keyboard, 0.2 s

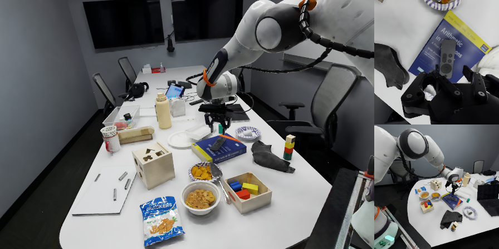R 121 491 930, -1 100 0, -87 -1 50, 63. Camera 618, -4 42 91, 100 9 0

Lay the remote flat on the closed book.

> x1
